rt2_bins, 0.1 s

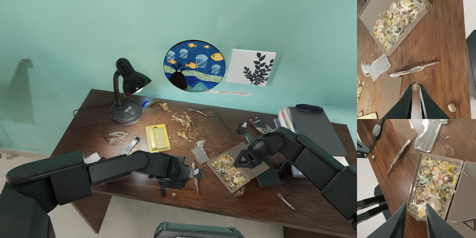R 472 -172 91, -7 55 -83, 72 -54 -43, 27. L 416 0 69, 26 -54 -80, -93 8 -36, 11. Camera 35 25 811, 65 2 -76, 7 -100 3

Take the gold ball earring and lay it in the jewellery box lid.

0 123 135 130 142 130 132 189 130 126 131 121 120 122 241
